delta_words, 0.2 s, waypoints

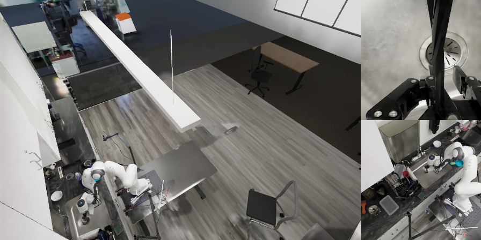R -1058 2258 704, -22 98 -1, 12 1 -99, 30. Camera 2381, 0 72 69, 100 0 0

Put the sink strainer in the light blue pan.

R left 15 down 29 near 19 tipnear 1 ccw 1 tipright 1
